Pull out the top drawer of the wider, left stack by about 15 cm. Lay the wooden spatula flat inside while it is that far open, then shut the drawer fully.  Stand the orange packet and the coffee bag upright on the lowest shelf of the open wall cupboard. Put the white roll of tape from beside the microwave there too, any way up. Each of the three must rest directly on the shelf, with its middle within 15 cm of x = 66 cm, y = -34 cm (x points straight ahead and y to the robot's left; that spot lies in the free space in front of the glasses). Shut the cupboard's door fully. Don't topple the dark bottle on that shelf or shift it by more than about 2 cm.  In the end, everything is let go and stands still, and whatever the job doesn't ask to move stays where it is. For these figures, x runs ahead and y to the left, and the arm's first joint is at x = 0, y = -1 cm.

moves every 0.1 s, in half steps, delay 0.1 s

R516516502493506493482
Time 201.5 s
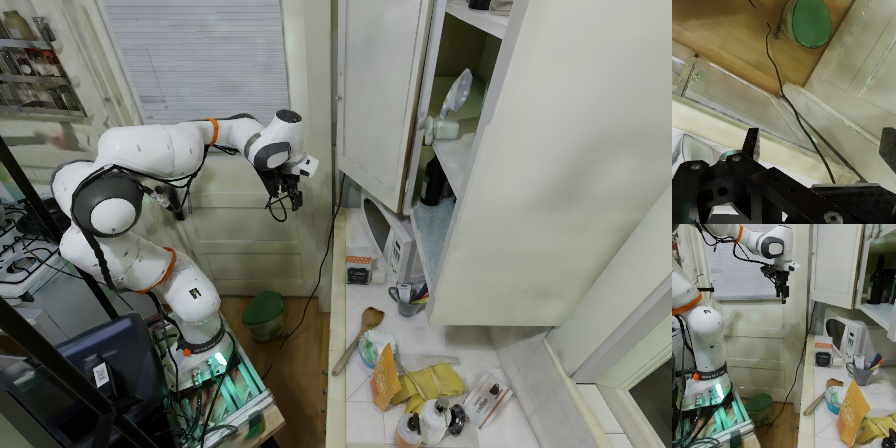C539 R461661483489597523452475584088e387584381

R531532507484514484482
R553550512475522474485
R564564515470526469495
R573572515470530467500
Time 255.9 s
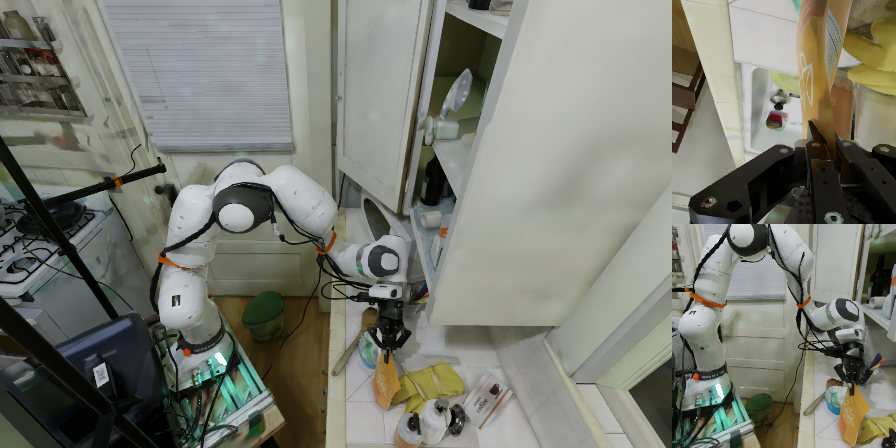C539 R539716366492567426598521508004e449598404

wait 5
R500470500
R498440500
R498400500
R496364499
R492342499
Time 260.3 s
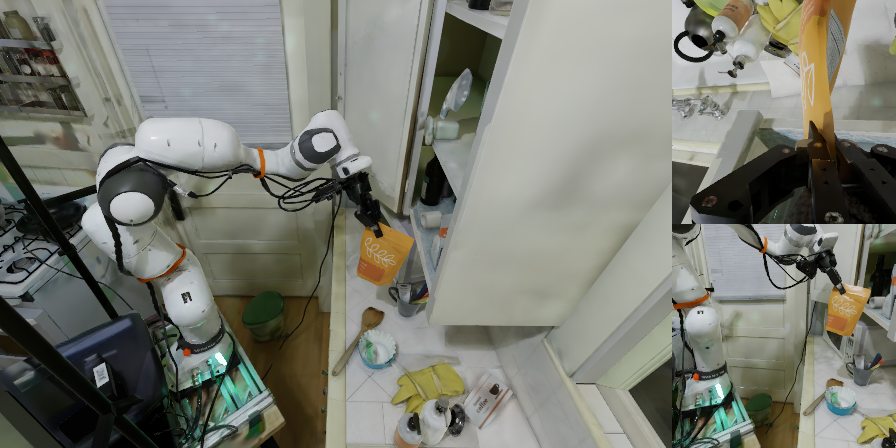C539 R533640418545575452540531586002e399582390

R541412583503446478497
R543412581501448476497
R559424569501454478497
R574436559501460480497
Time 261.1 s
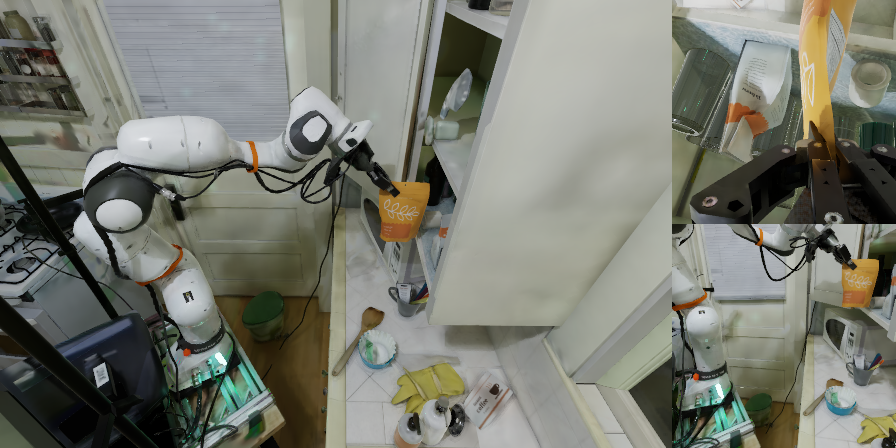C539 R544620435571567479507523597002e396582386

R622508522497494493497
R626510522499496496497
R618510521
R613510518
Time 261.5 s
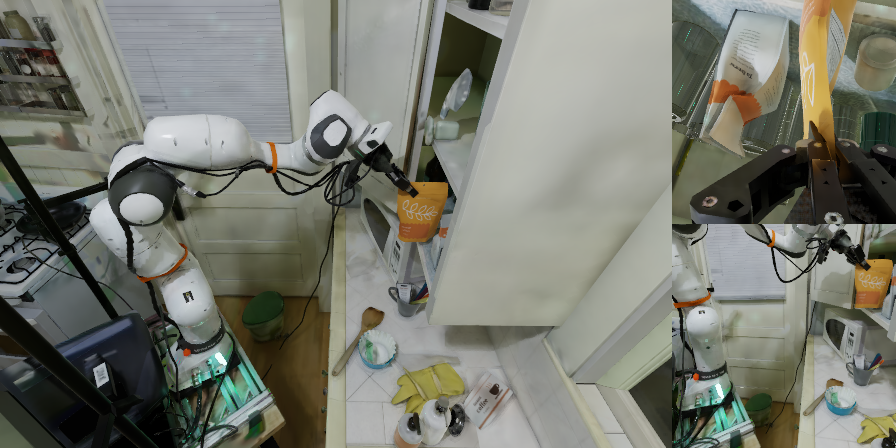C539 R557620435573566481504524597002e405582391

R605508517
R595506516
R583506514
R573506513
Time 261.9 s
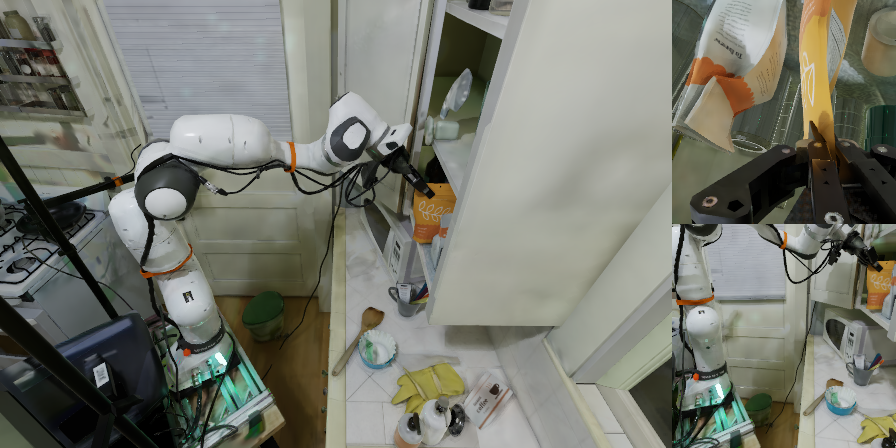C539 R569622436572566481504524597002e414583396

R559504513
R549508511
R543514510
R539518510
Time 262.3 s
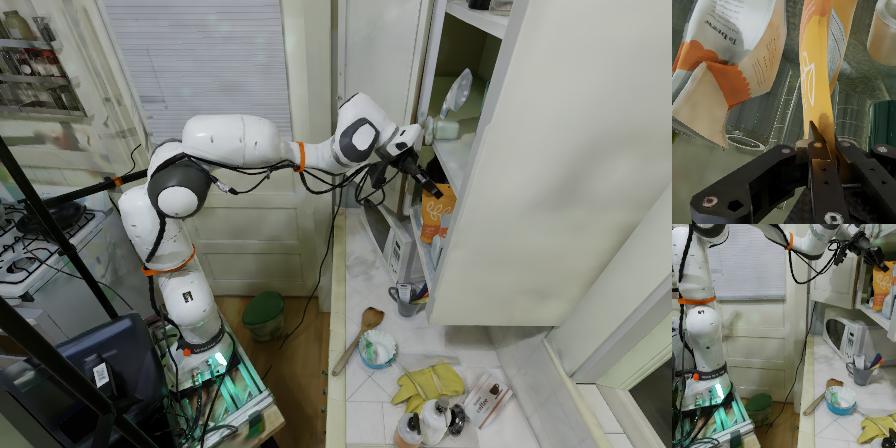C539 R575622436572566480504524597002e419584399

R537520509
R537522509
R537520509
R533516511
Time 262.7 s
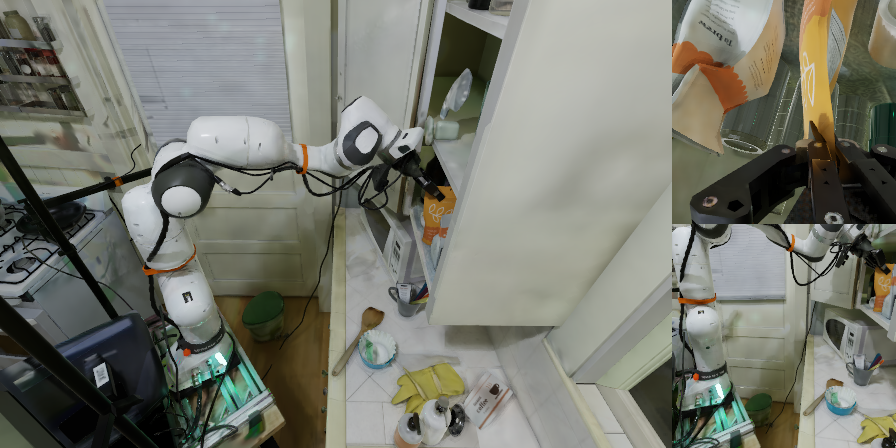C539 R576625436572566480504524597002e421584400

R531512511
R527510510
R527510510
R527510510
R527510510
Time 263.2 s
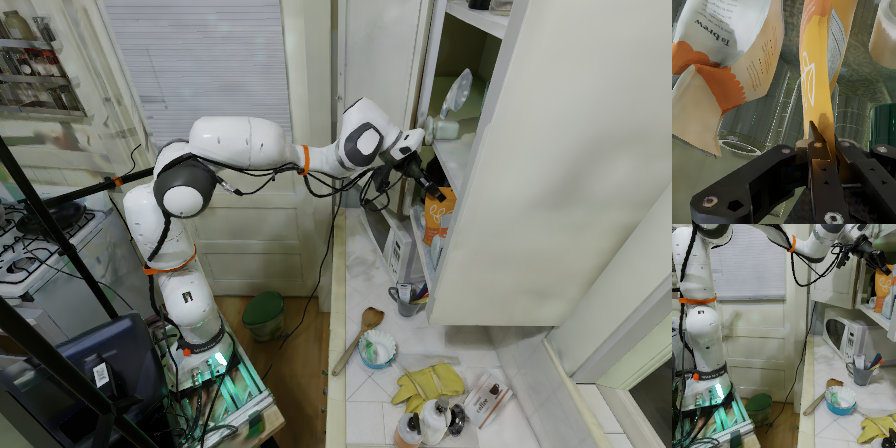C539 R577625436572566480504524597002e422584400

R523508507
R515510506
R507510505
R501510504
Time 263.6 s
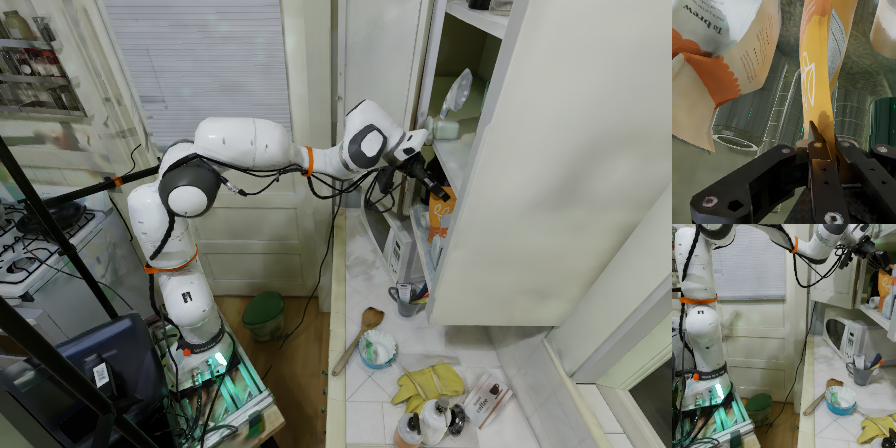C539 R580625437574565482503524597002e424585401

R498510502
R496508501
R496508501
R496508501
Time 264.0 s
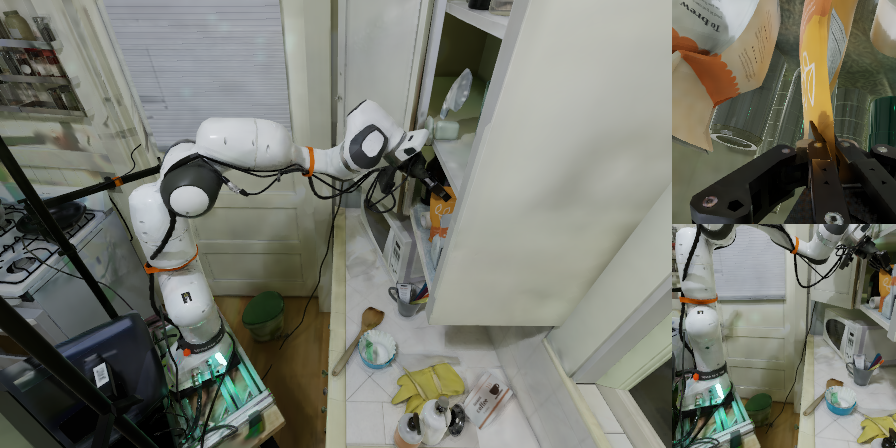C539 R581625437574565482503524597002e424585402

R496508501
R496508501
R496508501
R496508501
R496508501
R496506501
R496506501
R496504501
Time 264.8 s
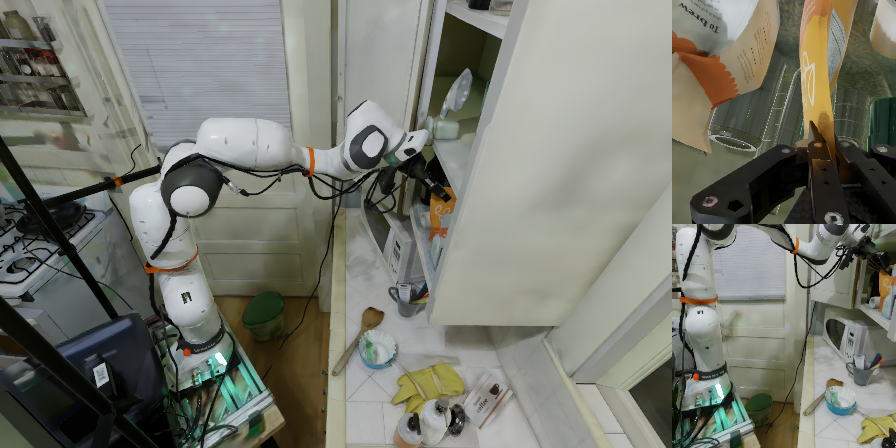C539 R581626437574565482503524597002e424585402

R496504499
R496502499
R496502499
R496502499
R496502499
R496500499
R496500499
R496500499
R496500499500500500538
R496498499500500500538
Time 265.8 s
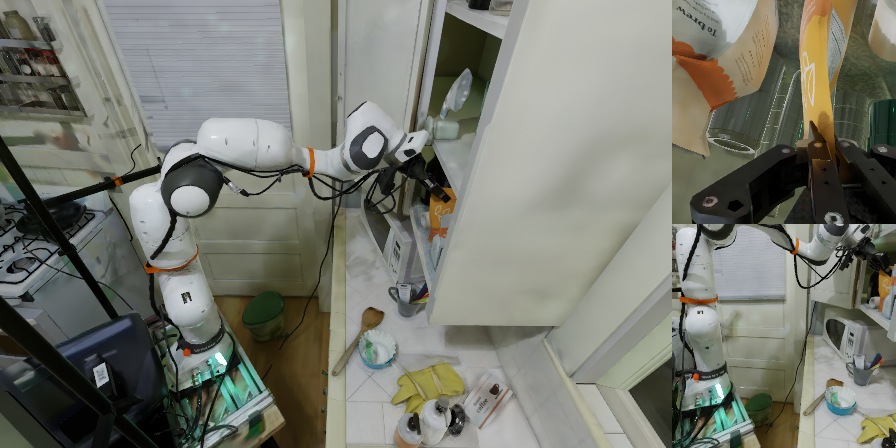C539 R581627438574565482503524597004e424585402

R496498497500500500535
R501482494498498498525
R505470493499498496516
R505470493499498496507
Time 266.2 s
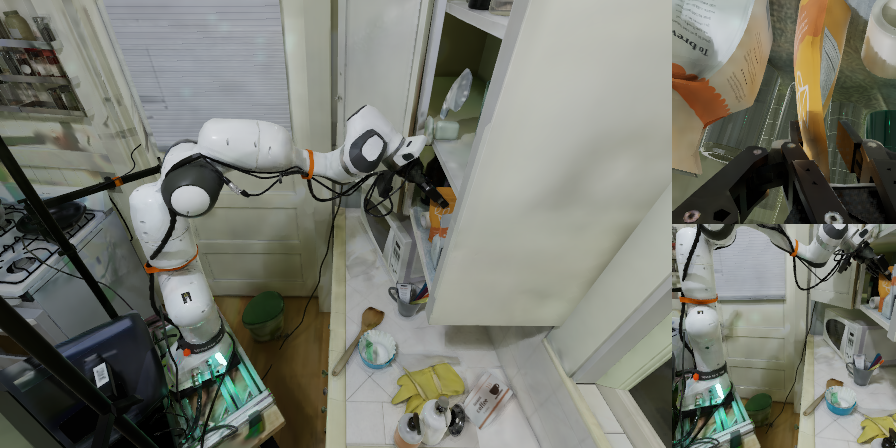C539 R579630438573566482503523597036e424585402

R507474493
R507482493
R507490495
R507498497
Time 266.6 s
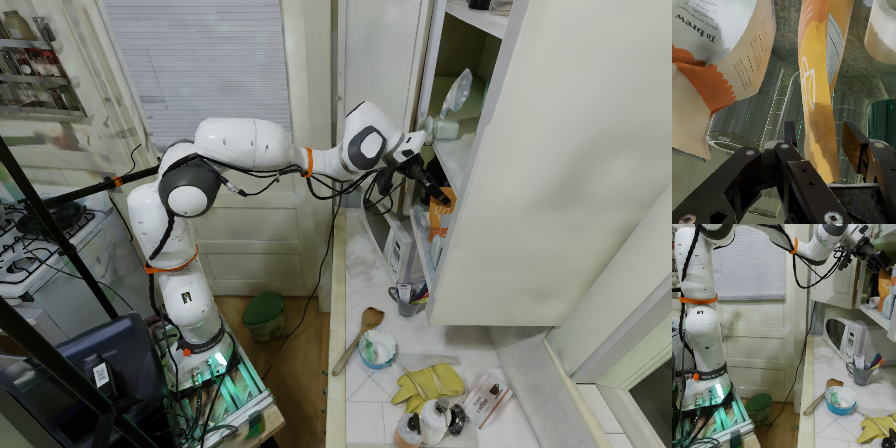C539 R580627438574565482504522597040e423585401

R504502501
R504502501
R504502503
R473500502
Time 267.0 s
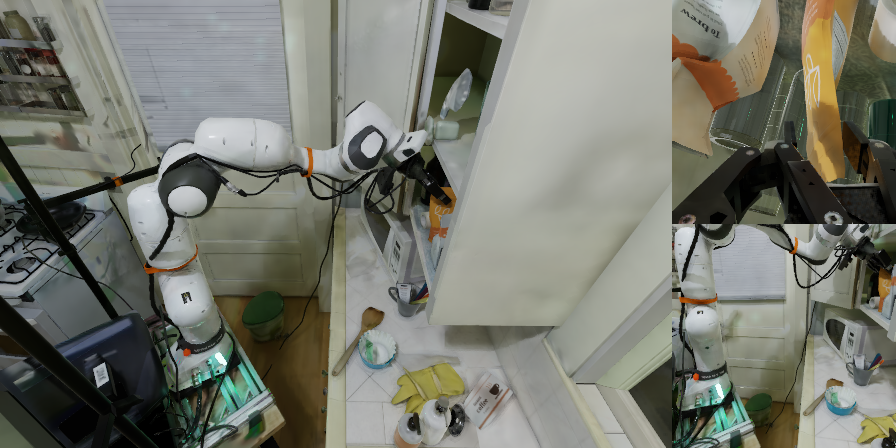C539 R580626437574565482503524597040e423585401

R443496504
R431496504
R404496504
R386496504
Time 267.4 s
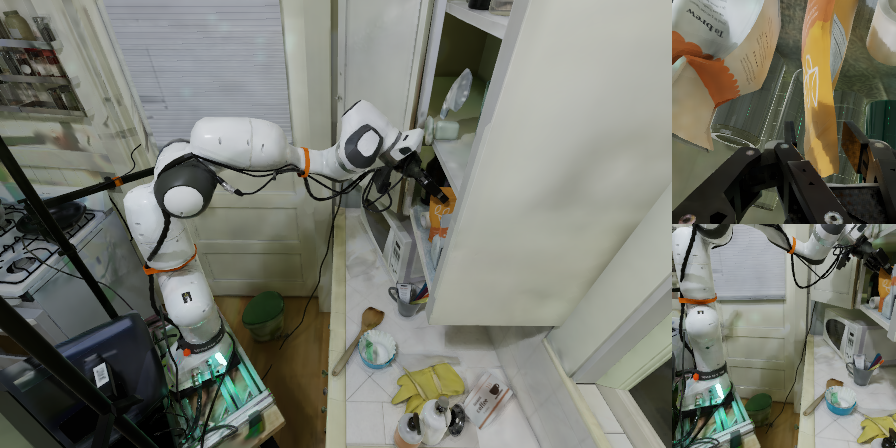C539 R577625438575564482501526597040e421584400

R372500502
R389502500504506503500
R391508511499502504460
R394514523495500503460
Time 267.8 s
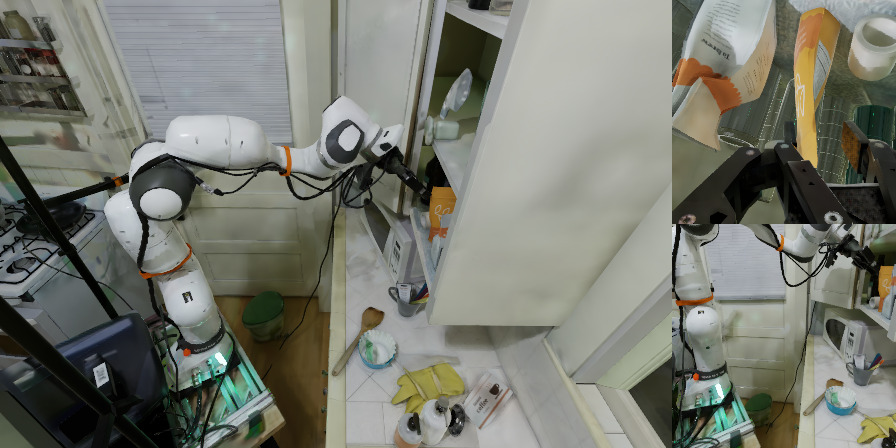C539 R566623439575564483501525597040e412582395

R390518537491498505463
R409516529493500503473
R420518539492498503483
R429518546488494502492
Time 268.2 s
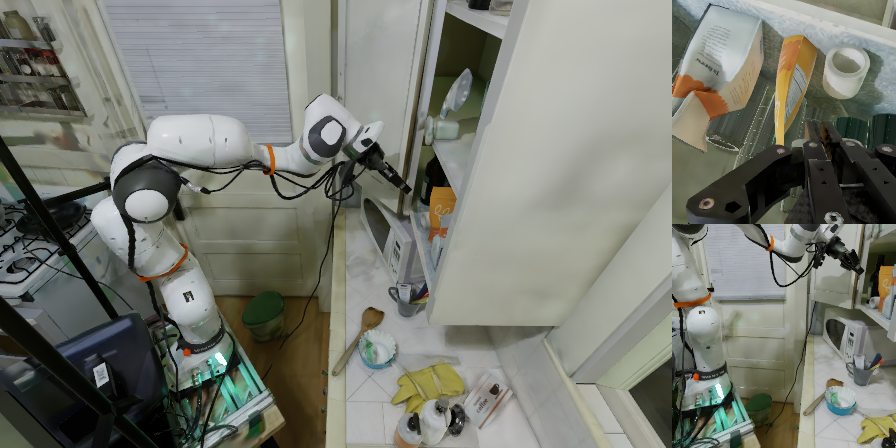C539 R553624446575564483496530595004e405582392

R429522558485492504500
R441520548487494504500
R440518550485494504500
R442518554483492504500
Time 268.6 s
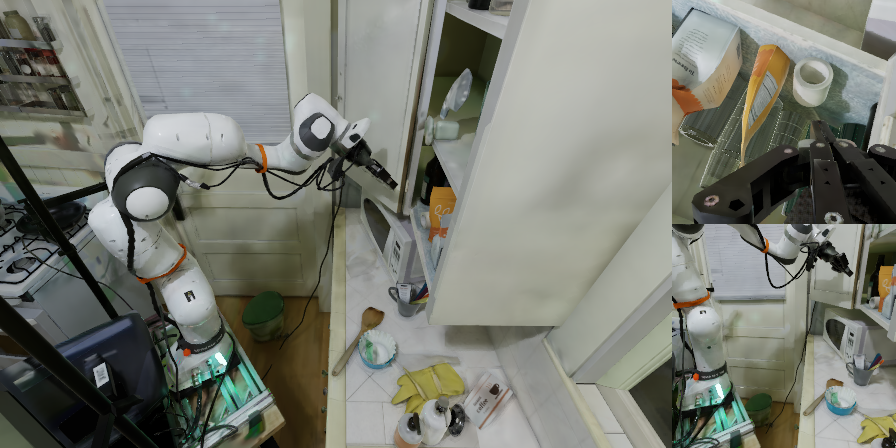C539 R546626455575564483489536593000e403581393

R438520562479490503500
R448518549483492504500
R450520553481492503500
R454520556479490505500
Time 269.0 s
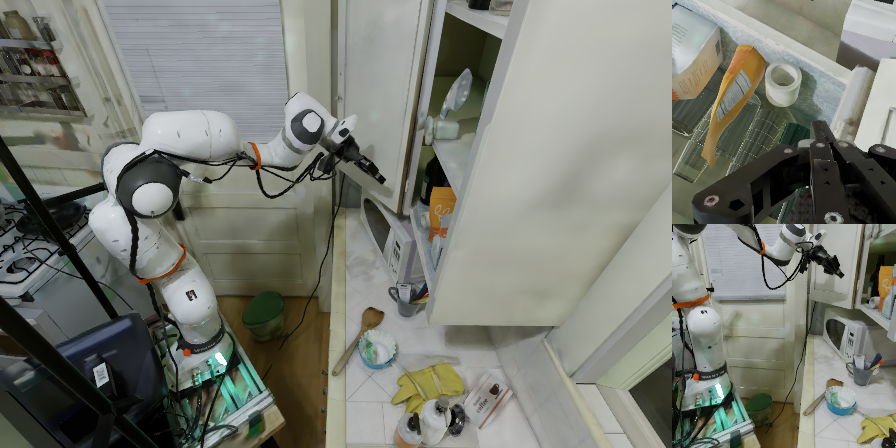C539 R538628465575563483483543589000e402581394

R450522567477488505500
R460516555481490503500
R461514559481490503500
R463512563479490503500
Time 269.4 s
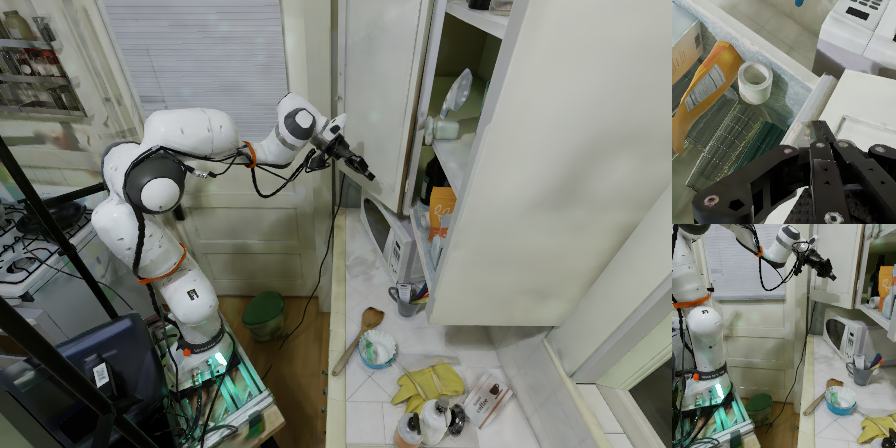C539 R531631474576563483476551583000e403582396

R459512573477490503500
R467510562482492501500
R466512566482492501500
R466512568482490501500
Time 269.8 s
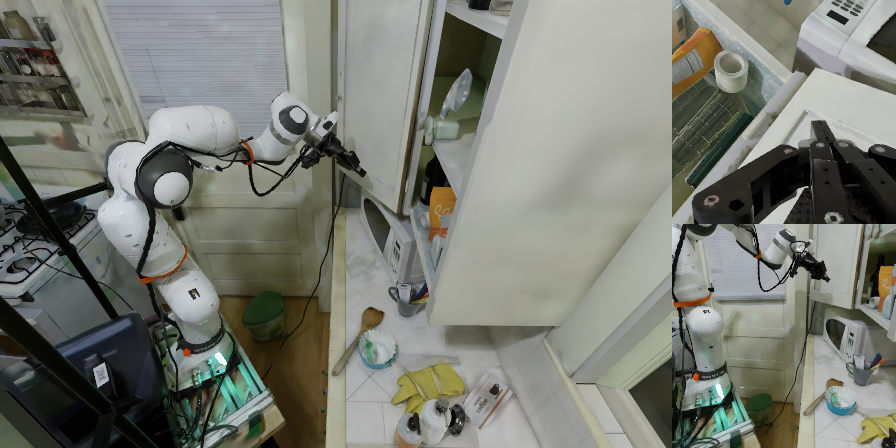C539 R525633484576562483470558576000e404582399

R461512575480488501500
R469510562482492499500
R468510564482492499500
R468510570482492497500
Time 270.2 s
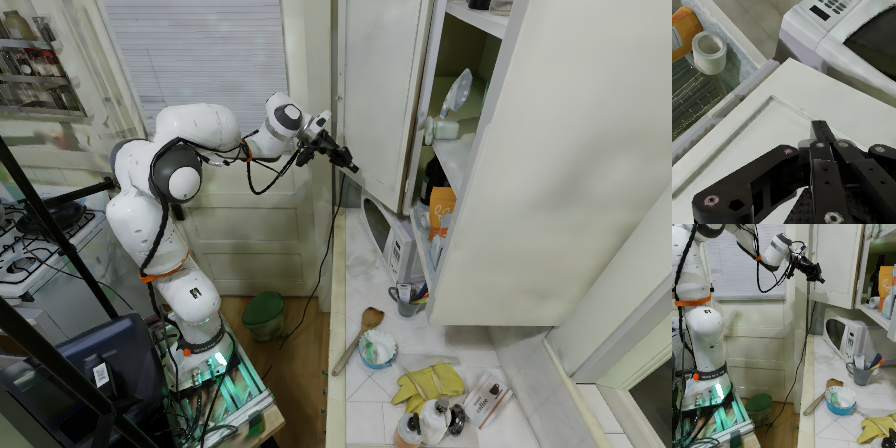C539 R520635494577561484465563569000e407582403

R462512579480490497500
R470510564484492498500
R470510568482492497500
R470510570482492497500
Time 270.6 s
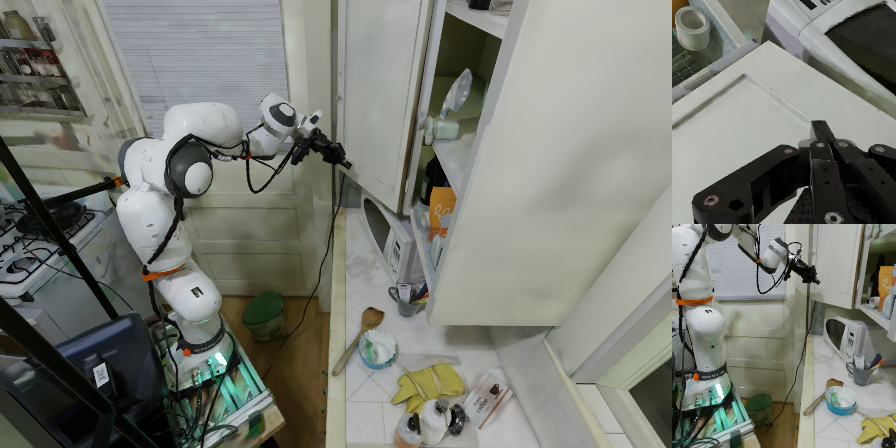C539 R515638505579559484461569561000e410584409

R466510580480490497500
R470510566484492498500
R472510571484492496500
R471510575483492493500
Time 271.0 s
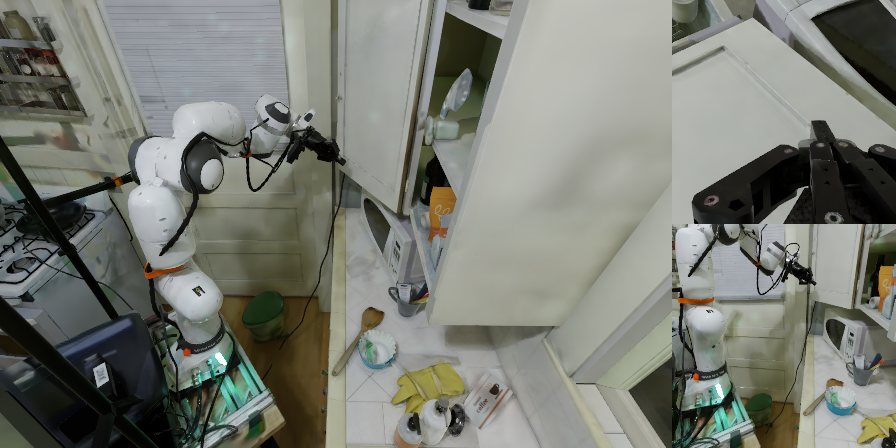C539 R510640516581556485458574552000e413586415

R468512582481490493500
R472512569484492496500
R472512571484492496500
R473510575485492494500
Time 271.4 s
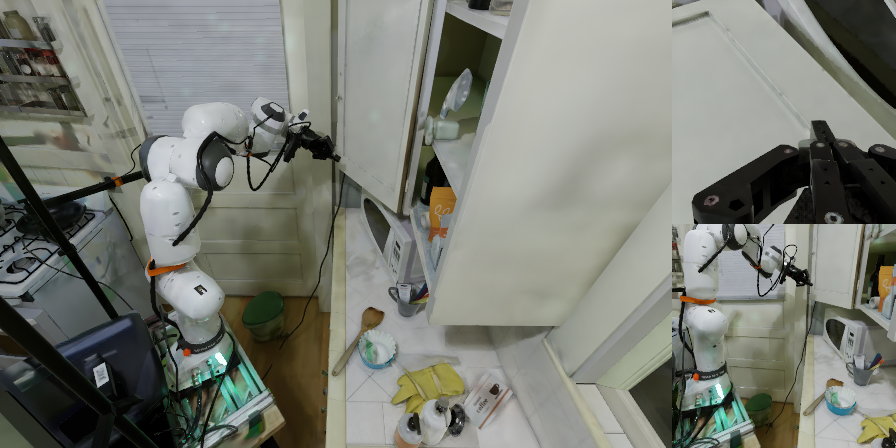C539 R505642526584552486457580543000e415588422

R470510585483490491500
R474510571487494494500
R471512573487494494500
R471512577485492492500
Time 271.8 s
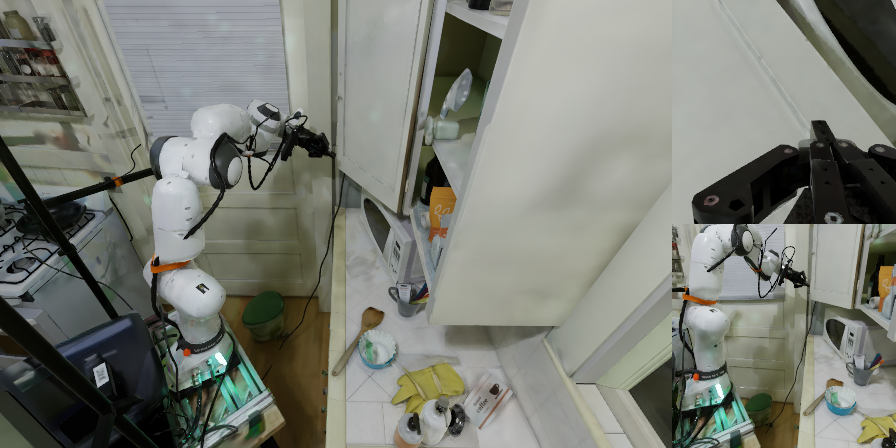C539 R501644537587548489458584534000e417592429

R467512586483490490500
R474510571487494492500
R473512573487494494500
R475512577485492492500
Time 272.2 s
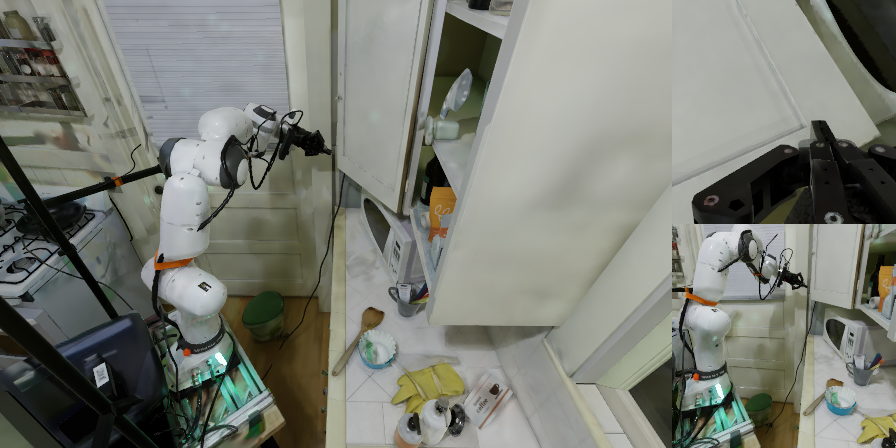C539 R497646547589544491460588526000e419597436

R474510581485490492500
R476510571487494492500
R496508558491496495500
R513504546492500497500
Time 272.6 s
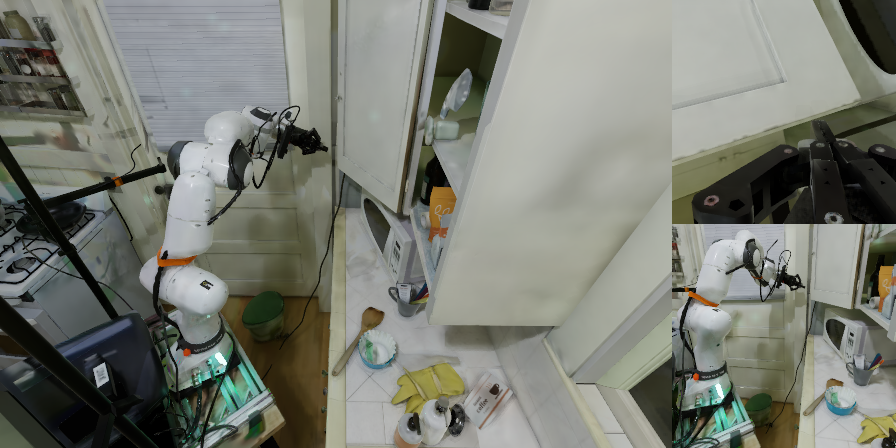C539 R494648559592540495462591517000e419603445

R525502536494500497500
R528500530
R523500526496502497500
R515500524
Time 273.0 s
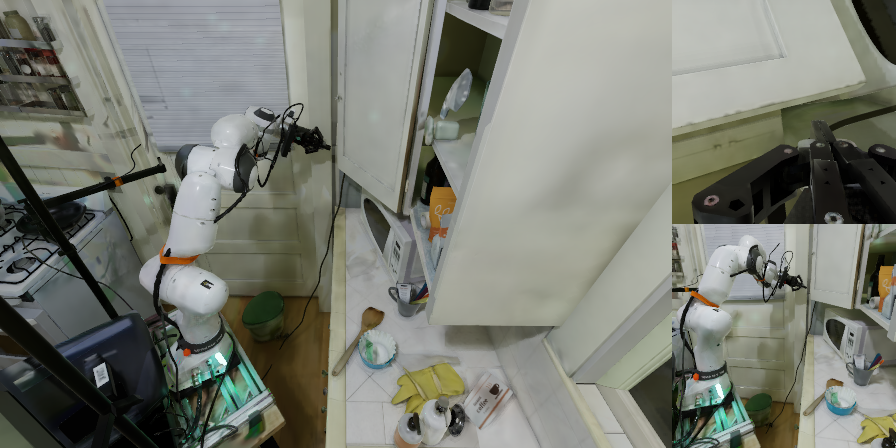C539 R496649564592539495462592514000e420608449

R511500524498500498500
R509500522
R509500522498500498500
R509500522
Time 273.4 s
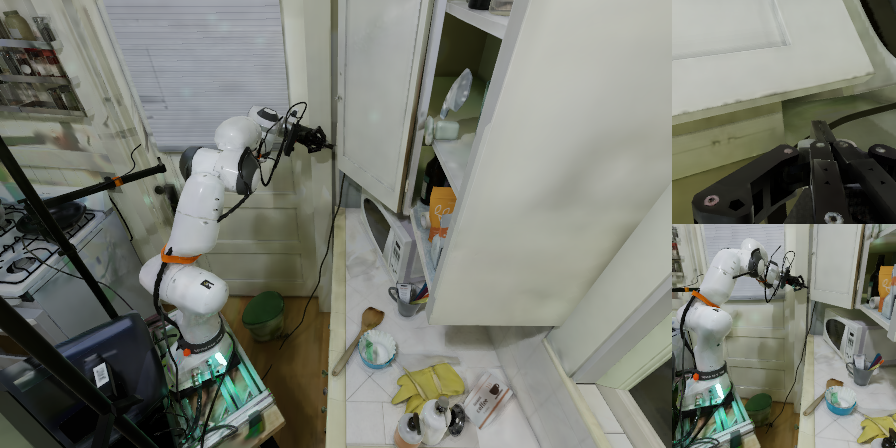C539 R499649566592538495463592512000e421611452

R506500517
R500500514
R499498510
R497498508
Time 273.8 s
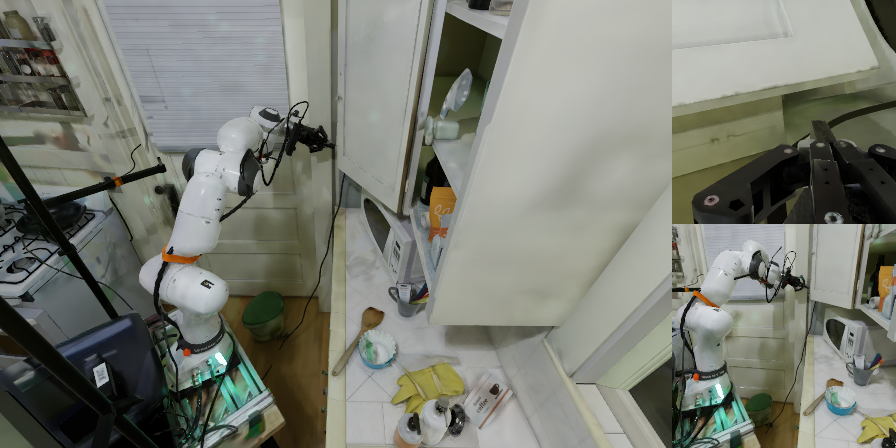C539 R501649568592538495463592511000e422613453

R497498508
R497498506
R495500505
R497500504
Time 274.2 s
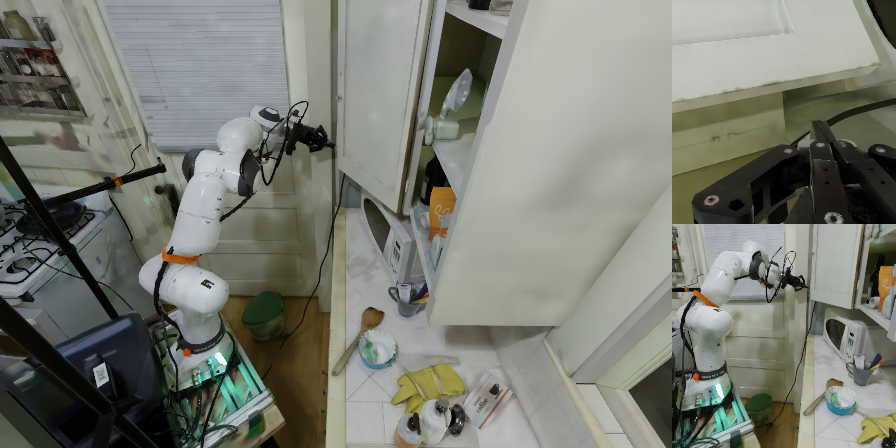C539 R501649569592538495463592512000e422613454

hold
hold
R501498496
R501498496
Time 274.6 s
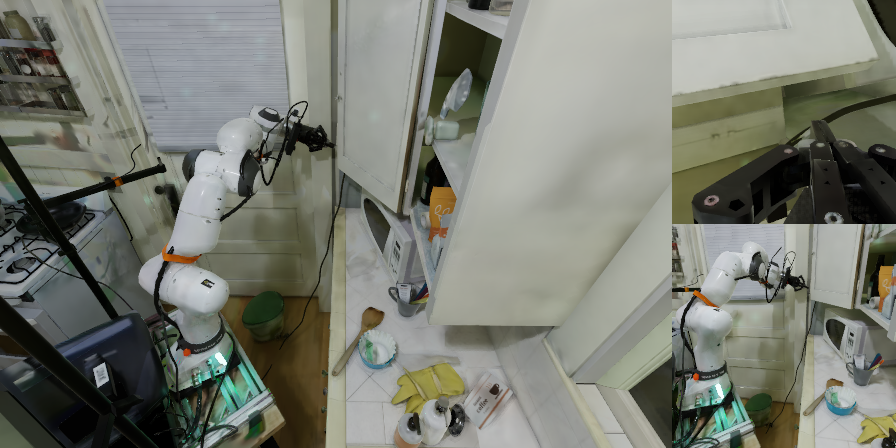C539 R500649569593537495463592512000e421614454

R499500496
R499500496
hold
hold
hold
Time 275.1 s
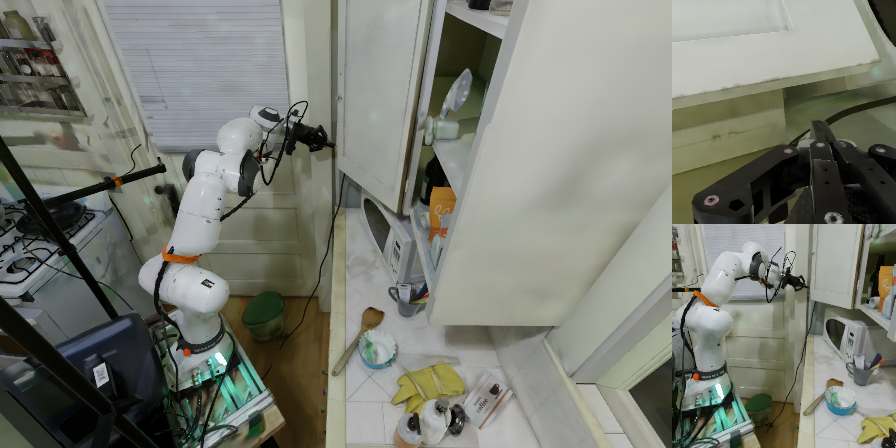C539 R501649569593537495464592512000e421614454

hold
R529500496
R558500492
R560500492
R573502486500500500500
R575504483502500500500
R539504465502506500500
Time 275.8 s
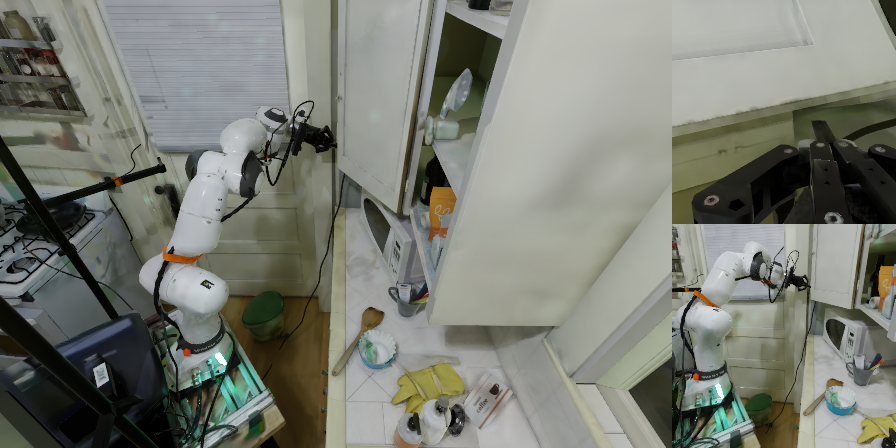C539 R509648565593536492465593512000e423614454

R502504448502512502500
R482504459502508502500
R458504439504516503500
R447504420506522503500
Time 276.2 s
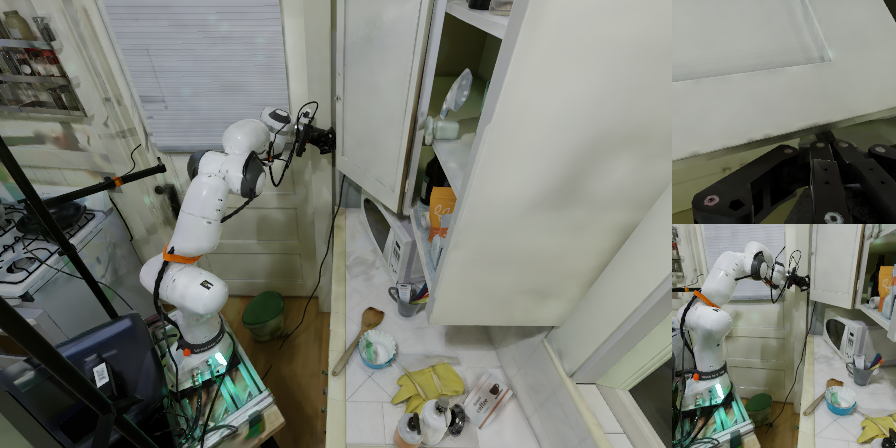C539 R512649562593536488466593512000e424614453

R449504418506522503500
R447504407506526503500
R443504403506528503500
R445504405506528503500
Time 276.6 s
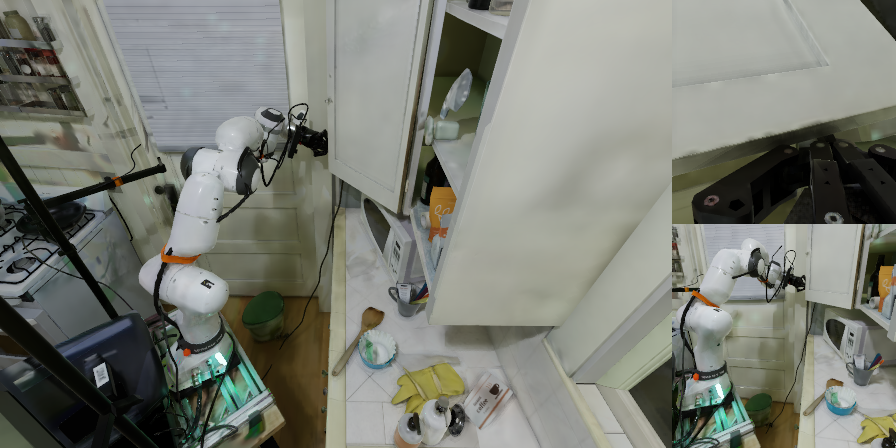C539 R504649554591536479466593515000e421611451

R444504399506530503500
R447504393506532503500
R449504392506532503500
R454502384506532503500
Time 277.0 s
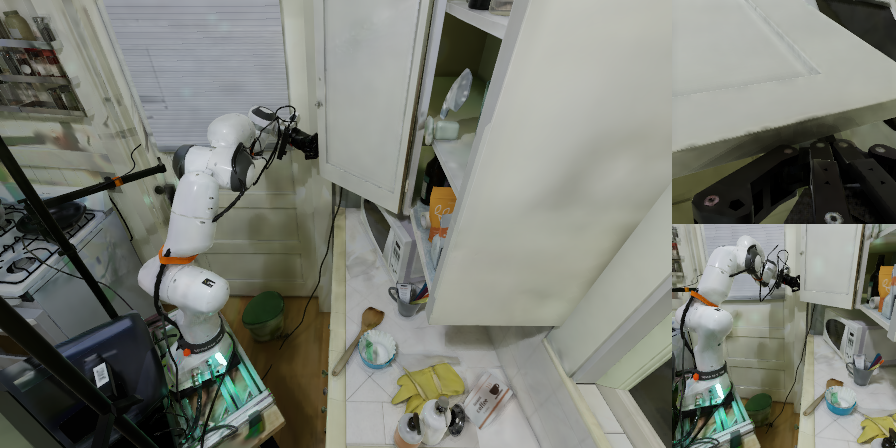C539 R496649545587537468467593520000e418608450

R461502381506530501500
R463502375506530501500
R470502370506530501500
R477502365506530501500
